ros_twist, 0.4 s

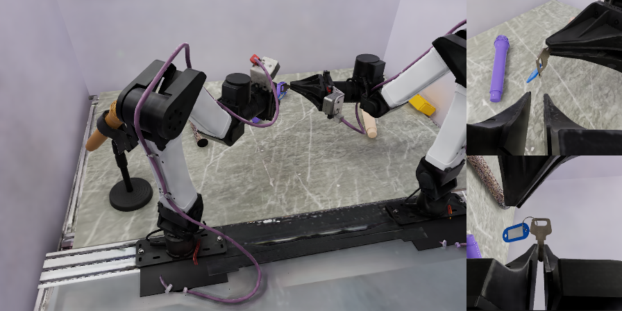R 329 -46 195, 21 98 -3, 6 2 100, 6. L 309 16 171, 67 -74 -5, -74 -67 -1, 16. Camera -489 273 687, 75 -13 -65, -18 -98 -1

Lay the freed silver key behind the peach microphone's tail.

right_twist: {linear: {x: 0.000, y: 0.000, z: 0.000}, angular: {x: 0.00, y: 0.00, z: 0.00}}
right_gripper: {position: 0.000}
left_twist: {linear: {x: 0.001, y: 0.000, z: 0.000}, angular: {x: -0.01, y: 0.00, z: 0.01}}
left_gripper: {position: 0.015}
